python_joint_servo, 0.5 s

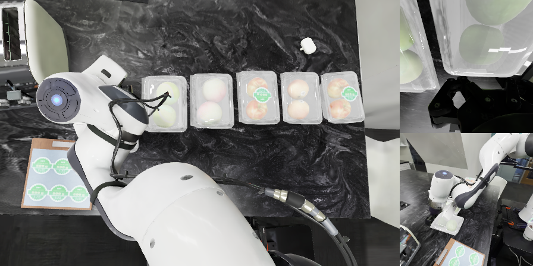R joints 15 43 16 -91 -37 148 50, 686 358 41, 35 2 -94, -5 100 0, 68. Camera 461 173 700, 12 -11 -99, -6 -99 11
arm.servo_j([0.259, 0.747, 0.286, -1.589, -0.637, 2.578, 0.869])
arm.gripper.move(0.068)

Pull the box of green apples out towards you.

arm.servo_j([0.313, 0.474, 0.253, -2.010, -0.712, 2.694, 1.096])
